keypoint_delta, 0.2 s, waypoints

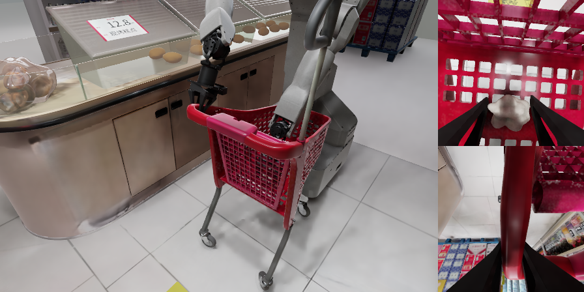R -70 410 803, -29 89 -35, 77 0 -63, 25. L 189 722 823, -21 95 -25, -81 -2 59, 63. Base. Camera 1116, 0 56 83, 100 0 0

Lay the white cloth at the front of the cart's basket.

R501498497503500498496500503 L496501508507501496489502509 B500500500
